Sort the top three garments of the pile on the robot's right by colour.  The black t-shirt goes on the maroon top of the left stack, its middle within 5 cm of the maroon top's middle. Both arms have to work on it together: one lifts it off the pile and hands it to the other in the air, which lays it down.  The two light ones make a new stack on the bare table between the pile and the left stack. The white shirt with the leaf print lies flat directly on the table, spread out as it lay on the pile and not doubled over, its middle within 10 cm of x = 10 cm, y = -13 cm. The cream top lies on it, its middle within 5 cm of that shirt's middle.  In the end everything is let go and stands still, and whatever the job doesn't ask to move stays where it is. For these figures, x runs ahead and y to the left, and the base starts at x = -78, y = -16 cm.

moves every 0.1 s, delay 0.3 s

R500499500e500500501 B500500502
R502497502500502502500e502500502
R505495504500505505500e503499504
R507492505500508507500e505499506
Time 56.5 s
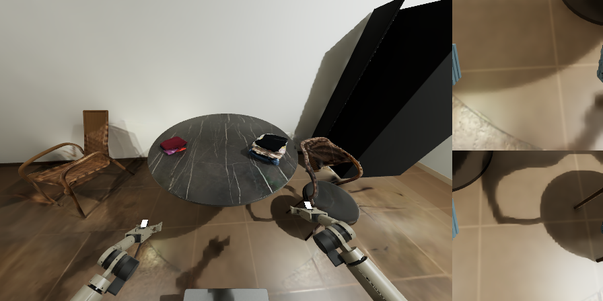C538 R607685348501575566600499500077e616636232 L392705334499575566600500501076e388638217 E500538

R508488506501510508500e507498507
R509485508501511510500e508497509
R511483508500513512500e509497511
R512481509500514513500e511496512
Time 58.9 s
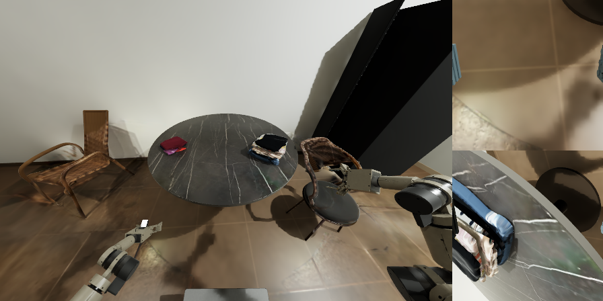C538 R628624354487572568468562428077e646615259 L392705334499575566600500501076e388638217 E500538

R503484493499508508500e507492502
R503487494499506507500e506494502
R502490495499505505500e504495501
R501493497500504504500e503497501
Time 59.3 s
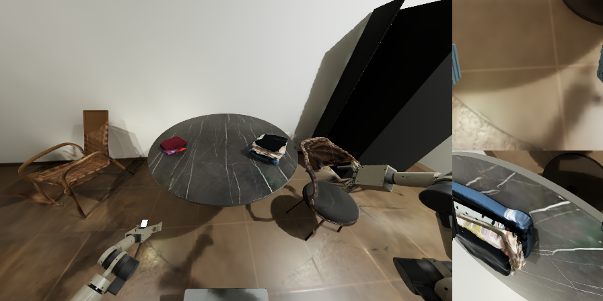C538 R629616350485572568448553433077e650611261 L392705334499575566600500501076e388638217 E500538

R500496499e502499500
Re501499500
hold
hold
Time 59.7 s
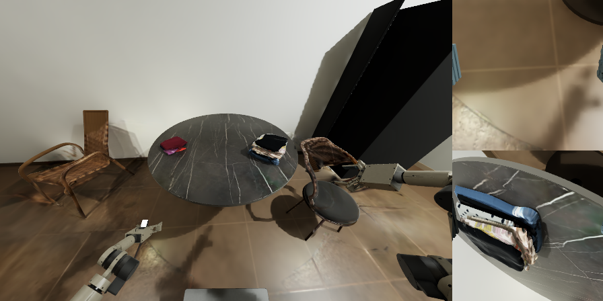C538 R630612348485572568440548436077e652609262 L392705334499575566600500501076e388638217 E500538

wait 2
L499500501e499500501
L495498503500501501500e498500503
L491496506499502502500e495500507
L487493510498502502500e492500512
L484490513499503503500e490499515
L482487516499505504500e489498518
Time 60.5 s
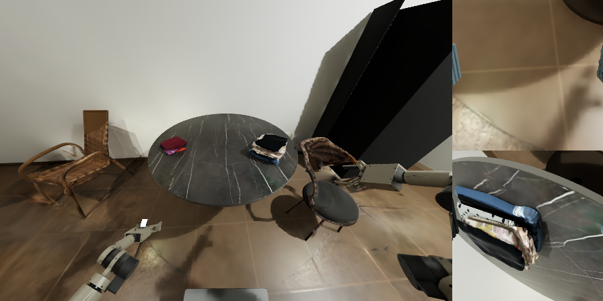C538 R630612348485572568440548436077e652609261 L391705335499576566600501500076e387638218 E500538

L481484518498507503500e487497522
L481479521499508503500e485496524
L482474522499509503500e483494526
L485469523499511503500e482492528
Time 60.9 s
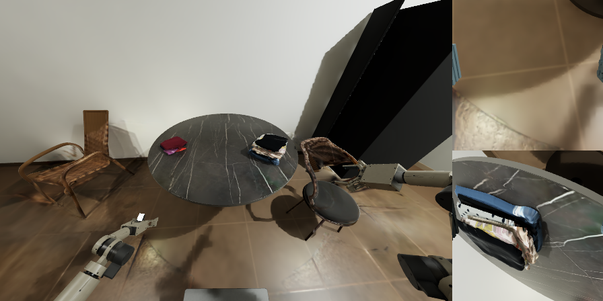C538 R630612348485572568440548436077e652609261 L385701339499577564600505495076e384637224 E500538

L488463525501513503500e482490529
L491458524502515503500e481488528
L495452523503517503500e481486529
L498446522505519502500e480484529
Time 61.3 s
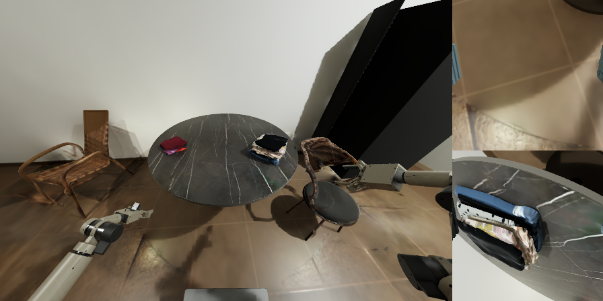C538 R630612348485572568440548436077e652609261 L377689349506579561597510477076e376634236 E500538

L501441519507521502500e480482528
L504437516508522504500e481480527
L507434512510523504500e481478526
L510431507512524504500e481477523
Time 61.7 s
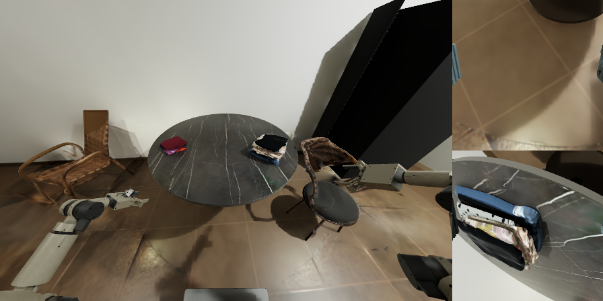C538 R630612348485572568440548436077e652609261 L376668358521576562586515452076e367628248 E500538

L511430502513525506500e482476521
L511430497515525507500e483475519
L511432492516524507500e484476516
L510437487516524507500e485476514
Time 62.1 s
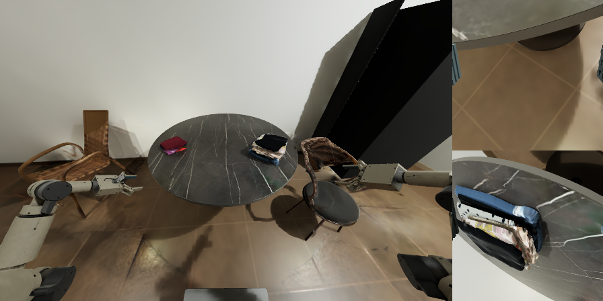C538 R630612348485572568440548436077e652609261 L381639362539568562562530427076e359619259 E500538

L509442484516523508500e486477512
L508447482516520508500e488479510
L508453481515518507500e489481508
L507461481513517507500e490482506
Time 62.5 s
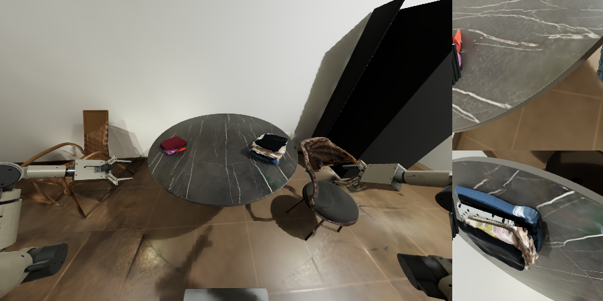C538 R630612348485572568440548436077e652609261 L386611357556559558528553420076e353609266 E500538

L504468483512514507500e492485505
L503475485510510505500e494489503
L502483489507508504500e496492502
L501491494504505503500e497494502
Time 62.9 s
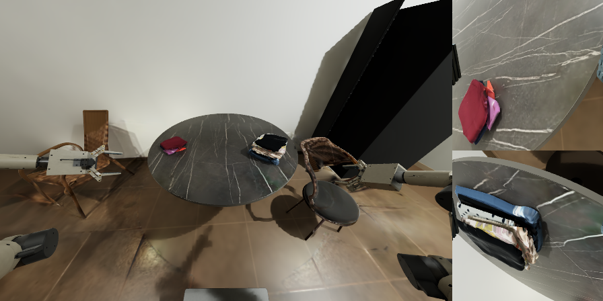C538 R630612348485572568440548436077e652609261 L390593349565554554499571430076e348601269 E500538

L500496498e499498500
hold
hold
hold
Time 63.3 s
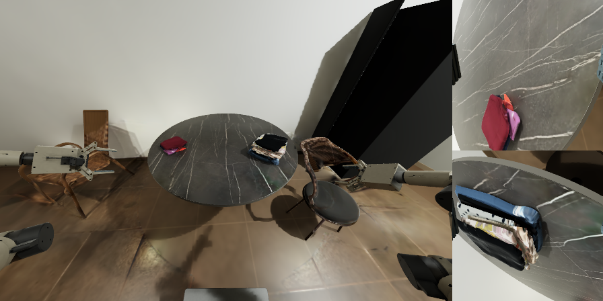C538 R630612348485572568440548436077e652609262 L391587345567553552489577437076e346598270 E500538

hold
B504502500
B509504500
B513506500
B517507500
B518508500
B519508500
B519508500
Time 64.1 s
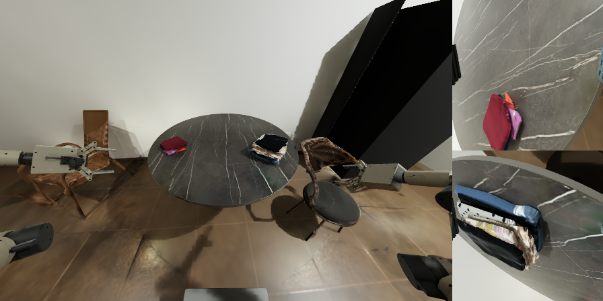C539 R630615347486572568439548437077e650612260 L390589347568553551488577437076e345600273 E500538

B518509500
B518509500
B518509500
B518508500
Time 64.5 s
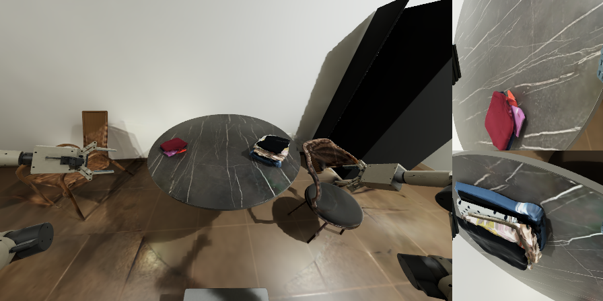C538 R633614342486572568439548437077e653611255 L393588342568553551488577437076e348599268 E500538

B519508500
B519508500
B519509500
B518509500
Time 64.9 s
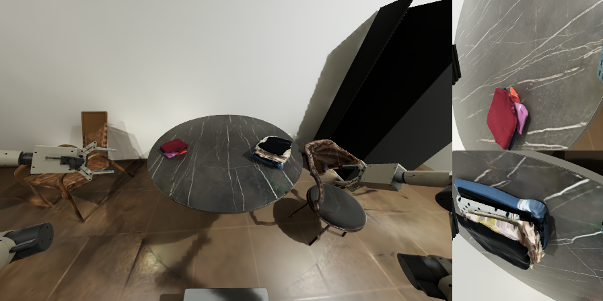C538 R631615349485572568440548436077e652611263 L391589345567553552489577437076e347600271 E500538

B518509500
B518508500
B518508500
B518508500
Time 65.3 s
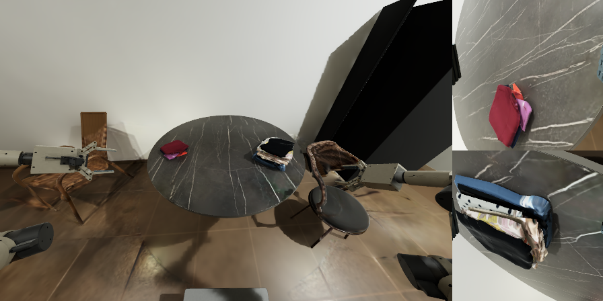C539 R631615349484572568441548436077e653611262 L392589343567553553489577437076e348600268 E500538

B519509500
B519509500
B519509500
B518509500
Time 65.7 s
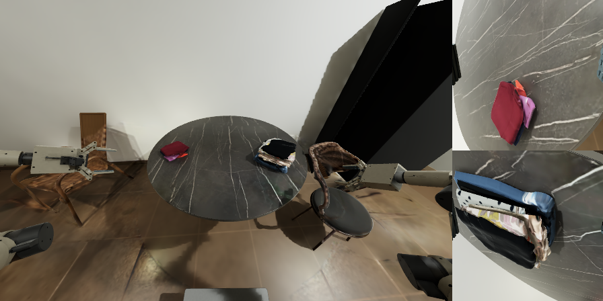C538 R629614350485572568440548436077e651611263 L390588346567553552489577437076e346599272 E500538

B518508499
B518508500
B518508500
B519508500
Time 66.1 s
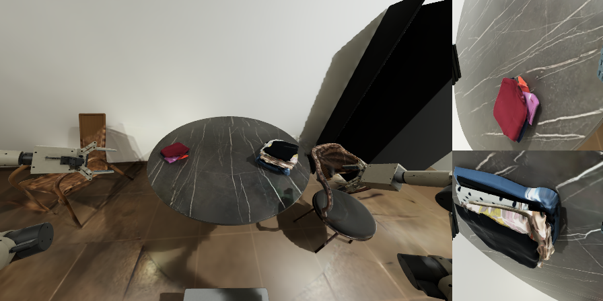C538 R630614348485572568440548436077e652611261 L390588344567553552489577437076e346599269 E500538

B519509500
B519509500
B518509500
B518509500
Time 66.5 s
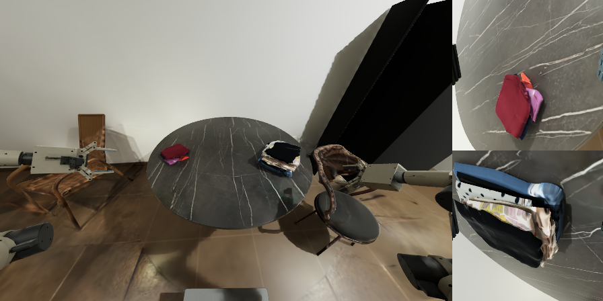C538 R631616350485572568440548436077e653613263 L391591346567553552489577437076e347602271 E500538

B518508500
B518508500
B518508500
B518509500
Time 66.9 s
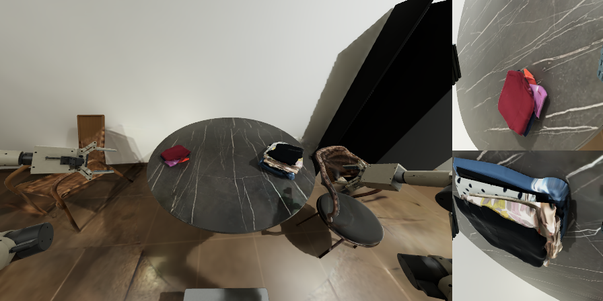C538 R630615351485572568440548436077e652612265 L391589348567553552489577437076e347600274 E500538

B519509500
B519509500
B519509500
B519508500
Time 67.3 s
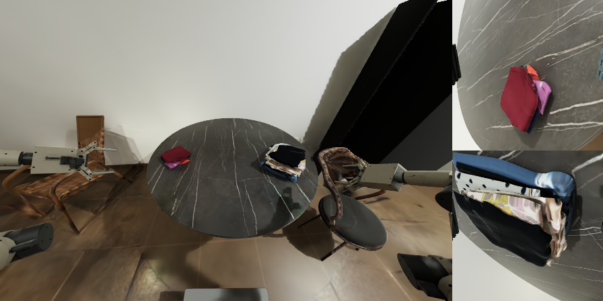C538 R631614349486572568439548437077e652611262 L392588348568553551488577437076e346599274 E500538

B518508500
B518508500
B518508500
B518509500
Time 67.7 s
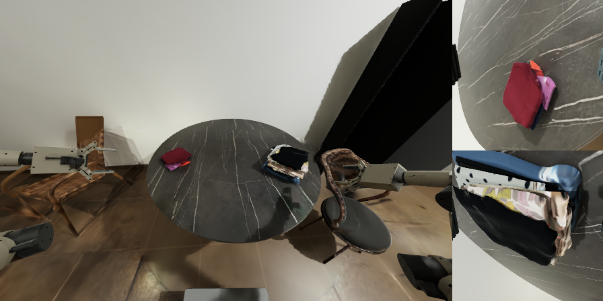C538 R628613350484572568441548436077e650610263 L388587344567553553489577437076e345598269 E500538

B518509500
B518509500
B519509500
B519508500
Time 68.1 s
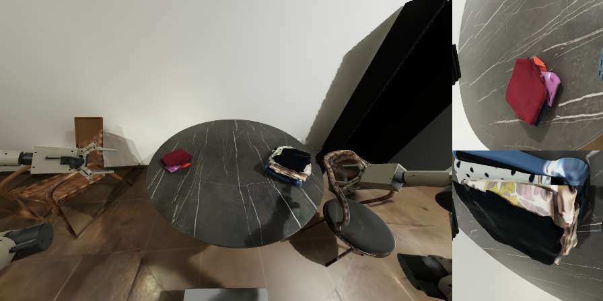C538 R630615349485572568440548436077e652612263 L390589345567553552489577437076e346600270 E500538

B519508500
B519508500
B518508500
B518509500
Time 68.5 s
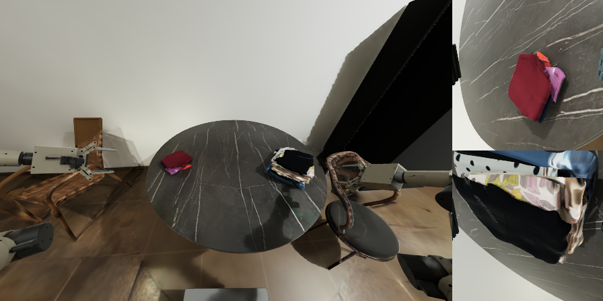C537 R631612351484572568440548436077e653609264 L392586345567553552489577437076e348597270 E500538

B518509500
B518509500
B518509500
B518508500
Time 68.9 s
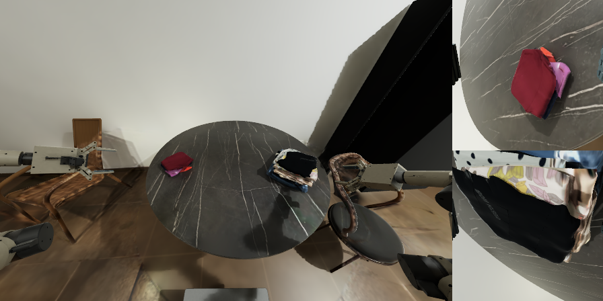C539 R628614349485572568440548436077e650611262 L389588347568553552488577437076e344599272 E500538

B518508500
B519508500
B519509500
B519509500
